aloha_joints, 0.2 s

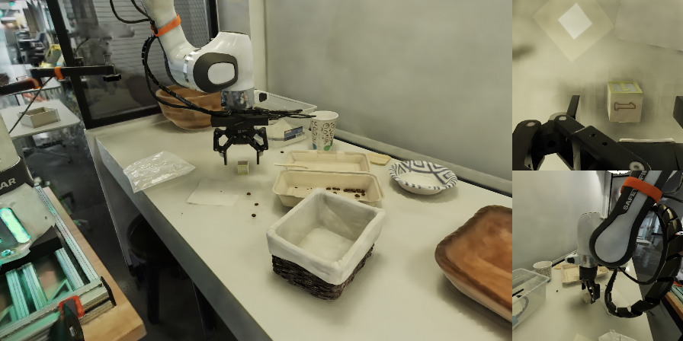R joints -4 30 0 -129 -1 159 -49, 530 -35 27, -1 1 -100, -71 70 1, 89. Camera 31 -670 413, 58 67 -45, 74 -67 -5
[-0.077, 0.518, 0.003, -2.244, -0.015, 2.769, -0.860, 1.00]

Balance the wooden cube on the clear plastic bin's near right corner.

[-0.069, 0.518, -0.005, -2.244, -0.024, 2.773, -0.858, 0.55]
